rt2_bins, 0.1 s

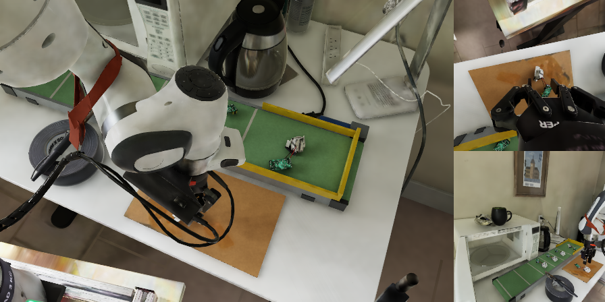R 266 -251 69, -8 13 -99, 39 91 9, 51. Camera -52 -413 818, 51 12 -85, 23 -97 0

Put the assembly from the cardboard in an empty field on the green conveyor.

0 128 129 121 128 128 128 108
